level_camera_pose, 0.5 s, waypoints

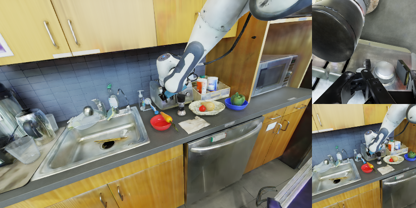R 56 344 771, 7 89 46, -91 25 -34, 45. Camera 451, -5 43 90, 99 12 0
R514586443507589546409525466045

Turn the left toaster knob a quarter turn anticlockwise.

R514586443507589546409524466042
